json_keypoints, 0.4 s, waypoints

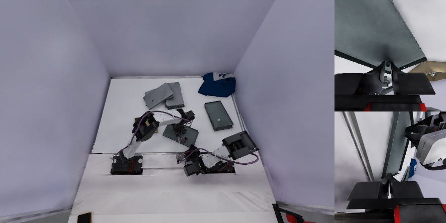R 95 -136 21, 80 31 -51, 54 -2 84, 0. L 233 -25 22, -3 5 -100, -37 93 5, 18. Camera -167 40 969, 50 -1 -87, -1 -100 0
{"right": {"points": [-1.5, -173.2, 82.6, 89.1, -135.5, 12.9, 100.0, -136.0, 29.7]}, "left": {"points": [236.5, -30.9, 141.9, 226.2, -7.6, 23.1, 240.5, -43.1, 21.1]}}

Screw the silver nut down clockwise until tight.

{"right": {"points": [-1.4, -172.8, 83.3, 88.0, -136.7, 11.1, 99.1, -136.8, 27.7]}, "left": {"points": [233.4, -28.7, 158.1, 231.2, -14.0, 38.6, 232.0, -33.9, 37.8]}}
